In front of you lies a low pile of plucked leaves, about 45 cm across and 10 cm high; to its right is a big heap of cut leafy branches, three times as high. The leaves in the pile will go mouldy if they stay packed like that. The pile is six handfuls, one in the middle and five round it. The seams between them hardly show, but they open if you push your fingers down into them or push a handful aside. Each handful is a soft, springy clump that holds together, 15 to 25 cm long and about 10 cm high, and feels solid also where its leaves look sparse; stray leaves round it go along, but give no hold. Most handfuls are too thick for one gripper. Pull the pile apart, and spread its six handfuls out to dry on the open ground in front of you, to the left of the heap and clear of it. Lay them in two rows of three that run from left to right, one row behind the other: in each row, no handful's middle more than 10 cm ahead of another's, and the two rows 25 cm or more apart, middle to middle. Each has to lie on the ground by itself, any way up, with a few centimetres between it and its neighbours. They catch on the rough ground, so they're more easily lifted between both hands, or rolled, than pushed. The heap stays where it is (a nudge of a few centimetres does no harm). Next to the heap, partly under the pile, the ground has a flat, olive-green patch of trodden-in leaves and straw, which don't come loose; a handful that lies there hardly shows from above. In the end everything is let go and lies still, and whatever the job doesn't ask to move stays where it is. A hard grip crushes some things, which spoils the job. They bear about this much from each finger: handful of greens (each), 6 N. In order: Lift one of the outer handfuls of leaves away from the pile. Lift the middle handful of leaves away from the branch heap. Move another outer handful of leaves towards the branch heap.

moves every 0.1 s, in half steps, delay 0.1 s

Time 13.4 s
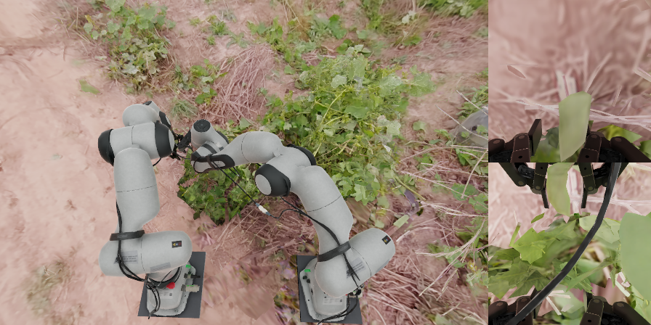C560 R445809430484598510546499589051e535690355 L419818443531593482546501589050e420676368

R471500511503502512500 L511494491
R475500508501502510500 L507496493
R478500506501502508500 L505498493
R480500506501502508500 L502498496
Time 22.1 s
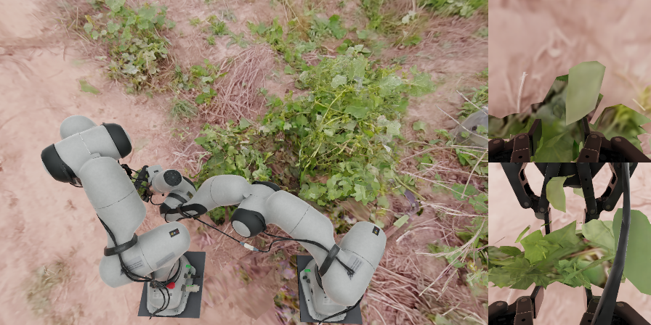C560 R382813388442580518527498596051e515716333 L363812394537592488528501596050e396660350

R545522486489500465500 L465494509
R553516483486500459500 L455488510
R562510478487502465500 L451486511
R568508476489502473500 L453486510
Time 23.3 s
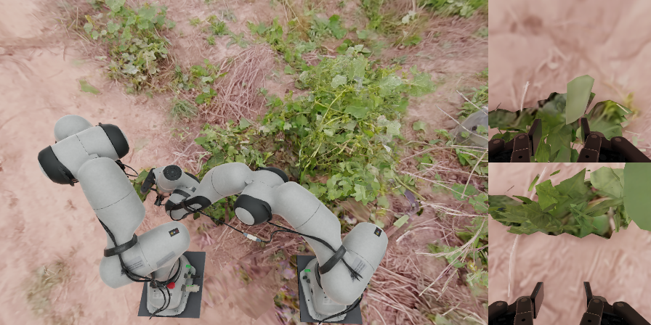C560 R400817381462592508526502597051e517698338 L356807397538592490527499596050e395660349

R526498500504504496500 L481508494
R524500502504504496500 L486506497
R520500500 L494504499
R514498499
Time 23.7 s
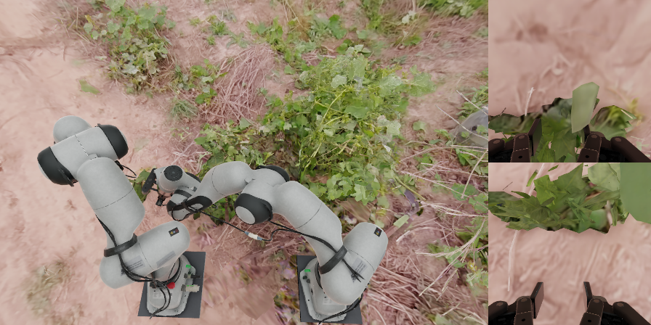C560 R402817381463592509527501596051e518696338 L353808396538592489527500596050e394661349

R508498497
R502498496 L504498502
L504498502
R496502498 L504498502
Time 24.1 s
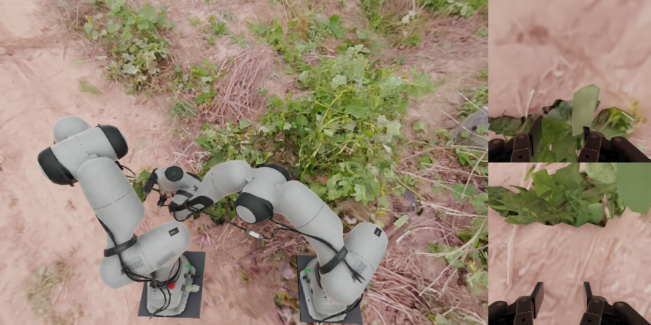C560 R404816381464593510528500596051e518694338 L353808396538592489528501596050e393662349

R496502500 L504498502
R496502502 L504498502
R496502502 L504498502
R496502502 L502498502
R496502502 L502498500
R496502502
R496502502
R496502502
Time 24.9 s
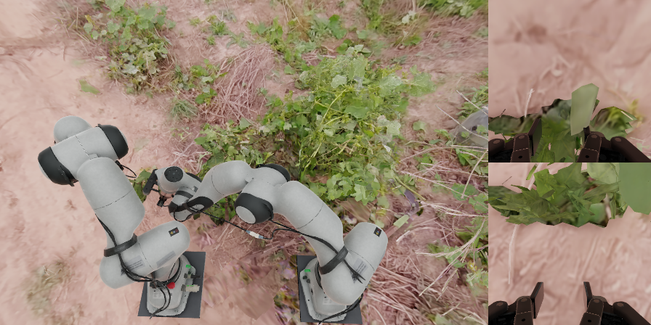C560 R404816381464593510527500596051e518694338 L353808396538592489528501596050e393662349

R496502502
R496502502
R496502502
R496502502
R496504500
R498504500
R498504500
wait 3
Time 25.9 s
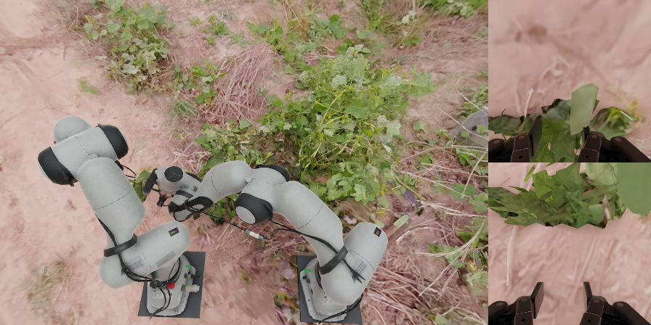C560 R404817381464593511528500596051e518694338 L353808396538592489527501596050e393662349

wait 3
R502476498 L502484498
R502450498 L502468498
R502404498 L502438498
R506362497 L502412498
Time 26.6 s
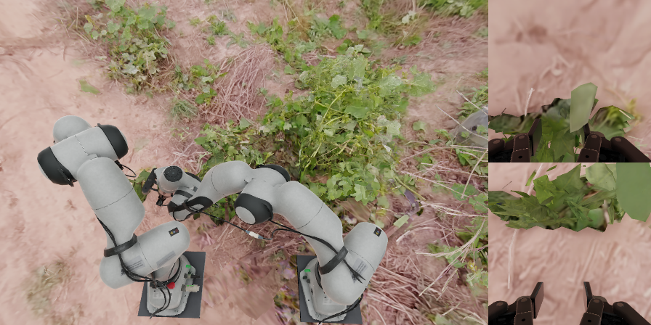C560 R402814381463592511528500596051e518693337 L353806397538592489527500596050e394660349

R515334493 L504396496
R529322487495500494500 L505390493
R552326479495500492500 L520396494
R572336471493502493500 L534404495
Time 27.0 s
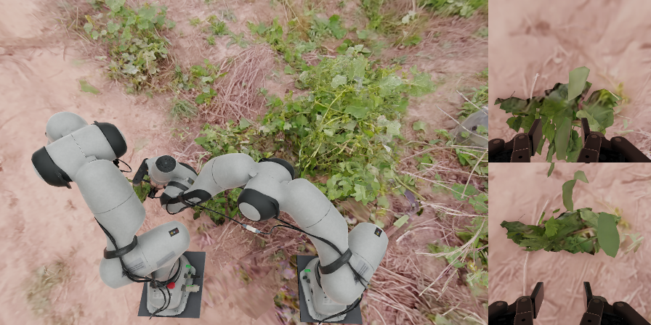C560 R398792383461591513527498596051e521681336 L353792397538592489527500596050e397653344

R622378453495516486500 L583418502500514502500
R667412435496532482500 L627430508502526504500
R706452421498542478500 L666448515502534504494
R729472417502544476500 L689462519505538506494
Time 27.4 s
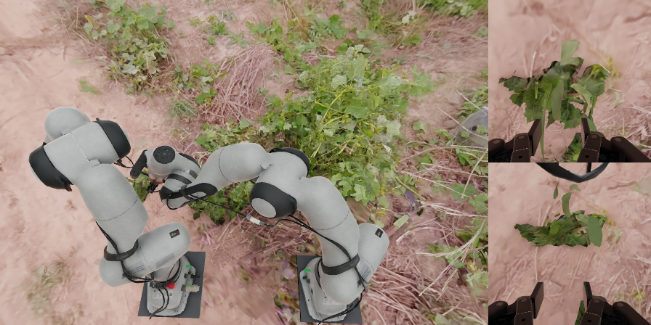C560 R408774379466593514534498594051e528662332 L364779398537592486534500594050e405644339

R736478418504544478500 L689474521505538508492
R736478422506546479500 L684480517507536507500
R734476422507546483495 L678480518507536507495
R730474423507546483495 L674480518507536507500
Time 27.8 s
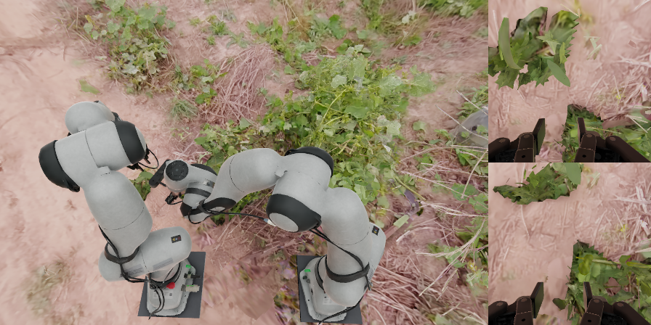C560 R436774369481596521553491584051e537644319 L394775402531593480552500585042e417636334

R726474421507544485495 L673478522507536507495
R724476421507546483500 L671478525507536507500
R708492429505542486500 L655496526507532505500
R691508434505536486500 L639516525507528505500
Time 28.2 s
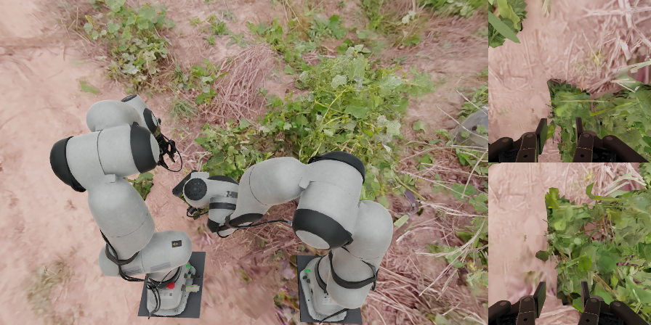C560 R460773360493596527567485572046e547634310 L419773404526594477566501575037e426632331

R637524455503524492500 L584538518506518503500
R590536474502514496500 L537554515504508502500
R549526487500508498500 L503548514
R526514494 L489538515
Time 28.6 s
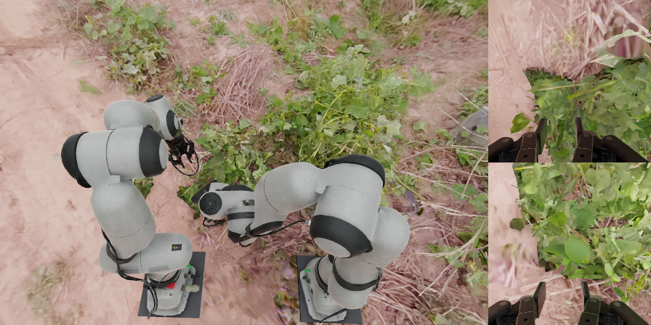C560 R482777352503596529576478562046e554629305 L437775405520595476574501567037e431632331

R516506497 L490524517
R514504497 L492514519
R512502497 L492508521
R512502497 L492508521
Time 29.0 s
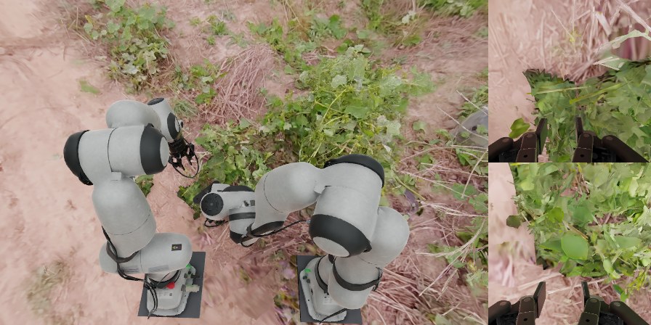C560 R483778352504596529576478561046e554629306 L437778405520595476574502567037e431633333

R510502497 L494508519
R508498497 L495506516
R504496498 L499506514
R502494500 L503504510
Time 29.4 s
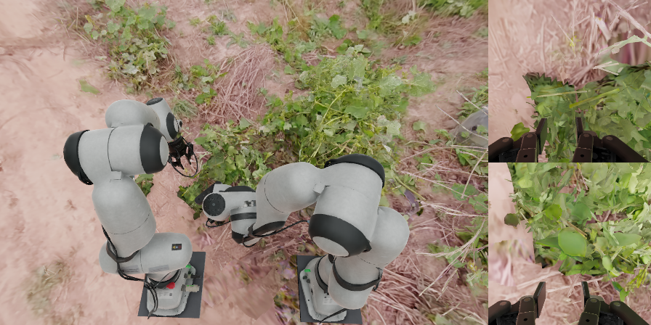C560 R484779352504596529577479561046e554629306 L435779406520595477574501568037e430634334

R500494500 L505502506
R500494500 L504500502
R500494500 L506496497
R500494500 L506496497
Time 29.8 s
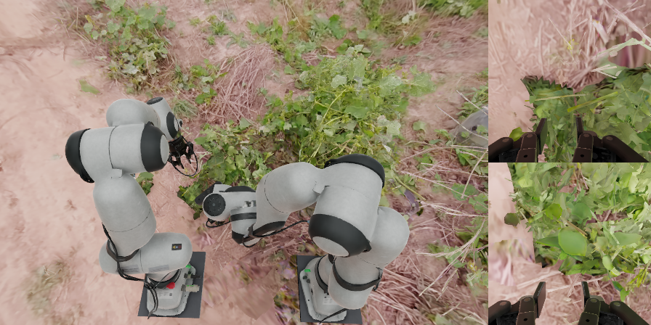C560 R484779352504596529577479561046e554629306 L435780408520595477574501567037e430635336

R502494500 L506496495
R502496500 L506496495
R504498500 L504496496
L504496496
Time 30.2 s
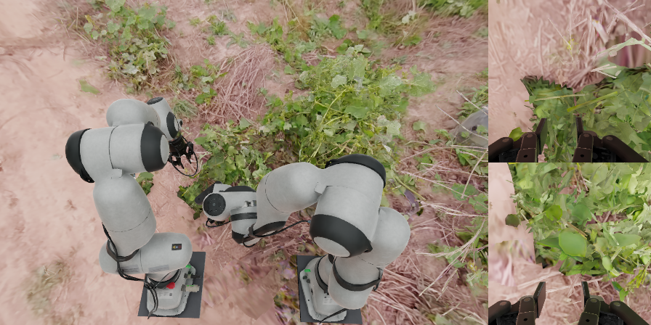C560 R484778352503596529577479561046e555629305 L435780408520595477574500567037e430635336

L504496496
L502496496
L502496496
L500496496
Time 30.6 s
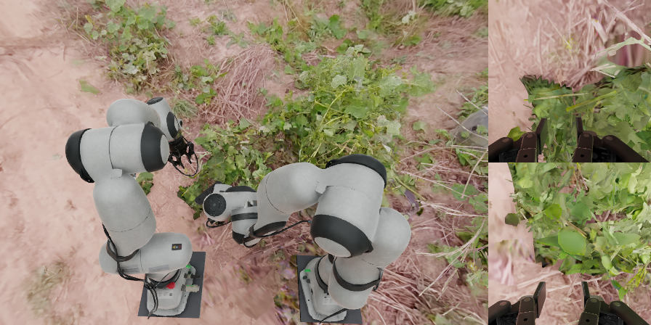C560 R484778352503596529577479561046e555629305 L436779408521595477574500567037e430635336

L500496496
L500496498
L500496498
R498516500 L498512496
R498532500 L498530496
R496564496 L495562492
R491596493 L493592493
R487622491 L491620495
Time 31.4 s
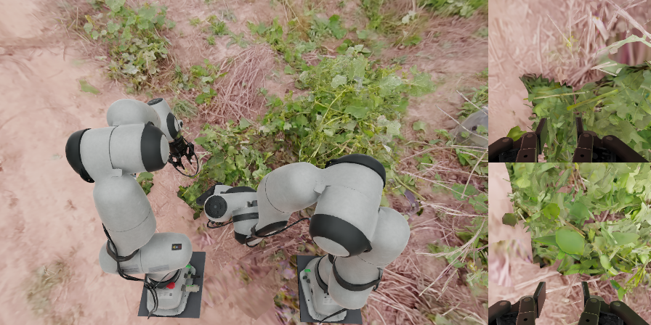C560 R485780352503595530577478560046e553630306 L436781407521595477574500567037e430636337

R483638491 L492634497
R478640496 L492636499
R474638500 L492632501
R474622504 L495614507
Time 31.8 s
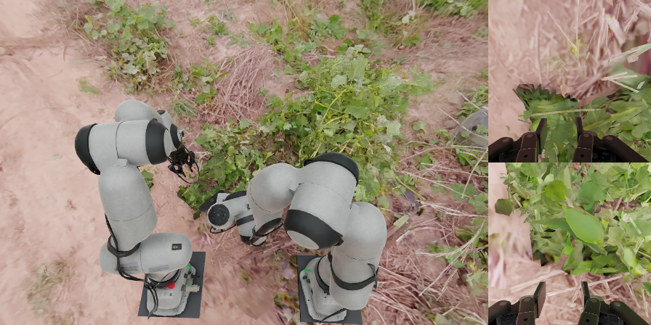C560 R486795350503596529577479560046e542637310 L435797404521595476574500567037e429642345

R476610506 L497600514
R477596510 L501588516
R475586512 L503580514
R468564523 L514560503
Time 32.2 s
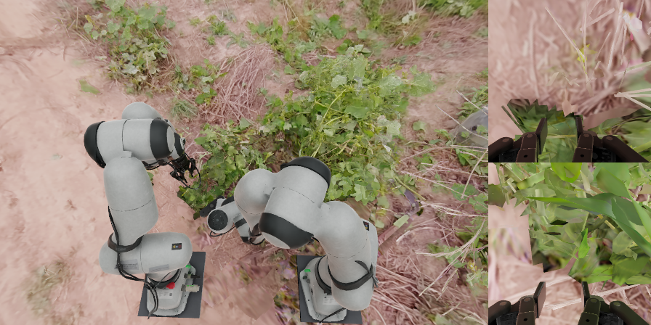C560 R485809349504596529577479560046e531646312 L435809403521595476574501567037e428649352

R463546534 L523544490
R459532538 L527528484
R461524540 L528518477
R465522537 L524512472
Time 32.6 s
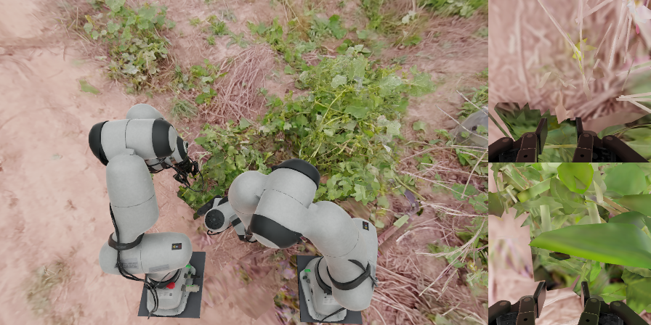C560 R481812353503595530577479560046e527650314 L438814402522595476574500567037e428652355

R469522533 L525510462
R474512520 L520496458
R479502510 L518484456
R470482499 L507464449
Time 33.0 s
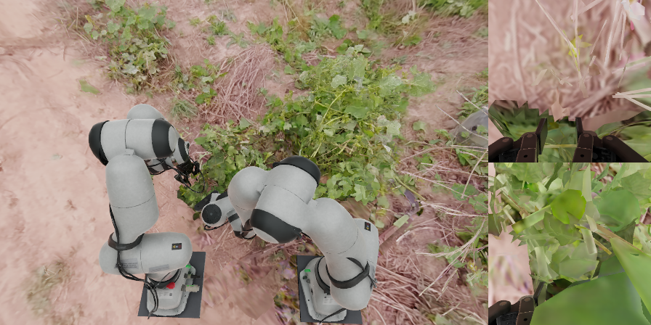C560 R478811357503595530577479560046e527651316 L439814402521595478574499567037e429651354

R461462492 L497448448
R459456490 L493444450
R465456491 L488446457
R478472496 L489464467
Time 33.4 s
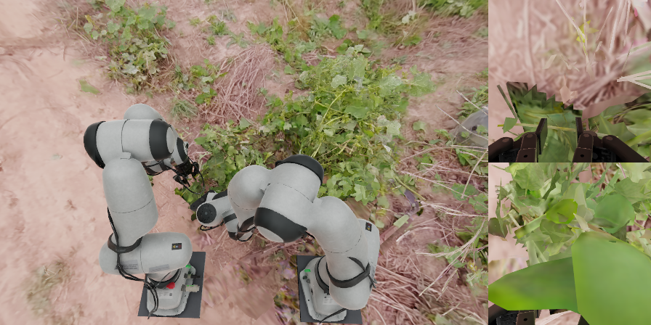C560 R474807356503595530577479560046e529649316 L439808398521595477574499567037e429646350

R492488499 L488480477
L490494483
R502508498 L493502485
R502510496 L493504487
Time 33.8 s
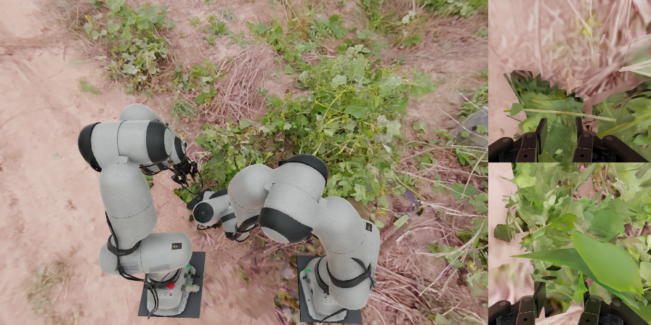C560 R472803356502595531577479560046e531647315 L438804396522595477574499567037e429643346

R502510496 L495504486
R502508496 L493504487
R500508498 L493504489
R498506498 L493504491
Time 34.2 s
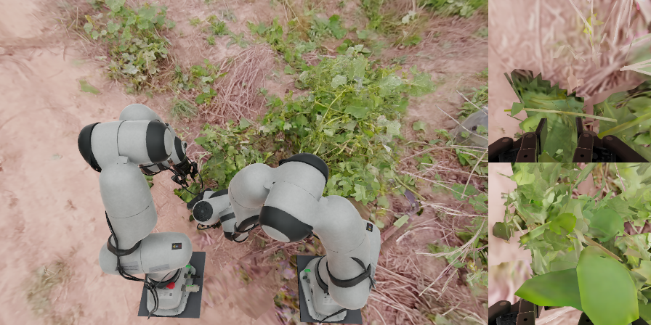C560 R472804356503596529577479560046e531647316 L438804396522595477574499567037e429643346

R498506500 L493504491
R498506500 L495504492
R498506500 L495504492
R498506500 L495506494
R498506500 L495506494
R496504502 L495506494
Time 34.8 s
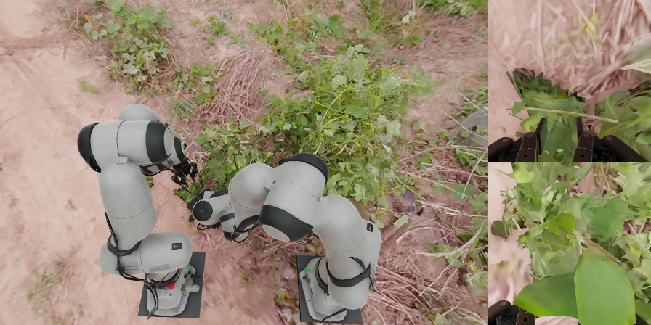C560 R472804356504596529577479561046e531647316 L438804395522595477574499568037e429642346

R496502502 L495506494
R496502502 L495506494
L495506494
L497506494
R509502491505500506500 L489506507
R518500482507498509500 L480506522498502500500
R537506466512498517500 L466512545496504498500
R552510453514498521500 L454520566494504497500
R552508451510498517500 L462524564494504497500
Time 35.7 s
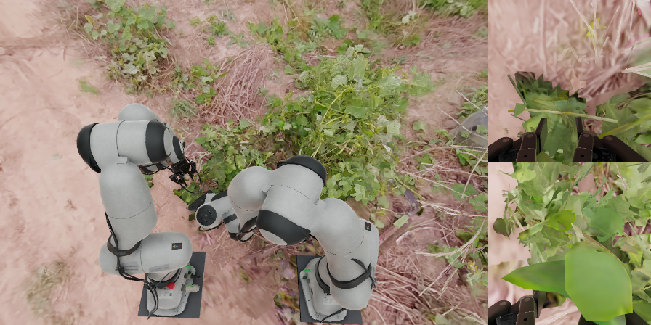C560 R473805355499594533577480561046e529647313 L436803396522595477574499567037e429643346

R540530458505500510500 L473556557
R524554472 L488584545
R514562483 L497590534
R509566493 L501588534
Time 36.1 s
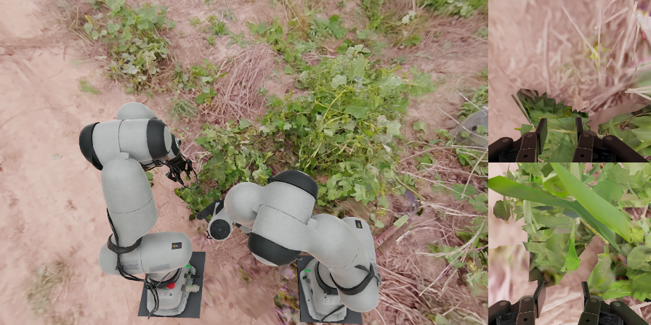C560 R478808350494593537578481560046e525649304 L431806400523594475574500567037e427647350

R504552498 L501570536
R500536498 L503552538
R500516498 L505532538
R502500496 L505520538
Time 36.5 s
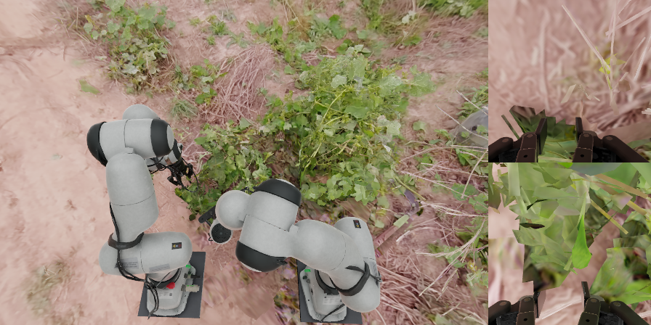C560 R479819350494593537578481560046e517658302 L431817400523593472575501567037e426654357

R504490496 L507512535
R505488493 L507512535
R507488493 L507512533
R507488491 L507512532
